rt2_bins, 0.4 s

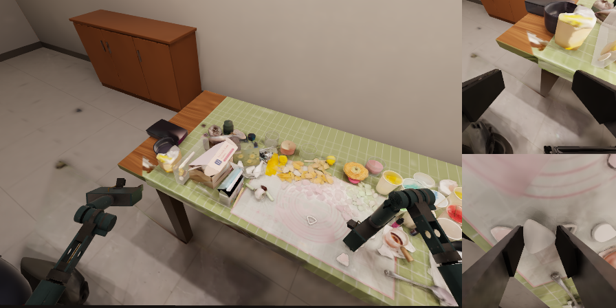R 411 -434 43, 0 0 -100, 53 -85 0, 36. L 608 404 93, 76 0 -65, 0 -100 -1, 80. Base. Camera 105 0 824, 69 0 -73, 0 -100 0

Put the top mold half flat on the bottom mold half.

0 90 152 131 128 127 119 160 128 128 128 128 128 128 3 128 128 128
